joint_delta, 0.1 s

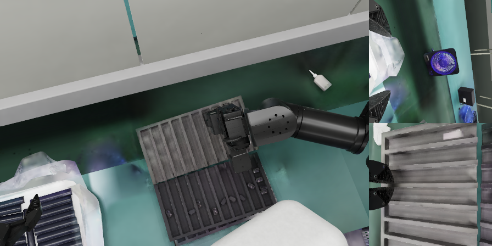R joints -56 -37 72 -103 63 -28 74, 487 -83 118, 47 3 -88, -6 100 0, 4. L joints 11 15 46 -131 -17 55 -80, 378 459 233, 77 -28 -57, -34 -94 0, 92. Camera 168 89 1128, 29 -8 -95, -26 -97 0

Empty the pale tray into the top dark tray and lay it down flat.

R408619513788436372424496
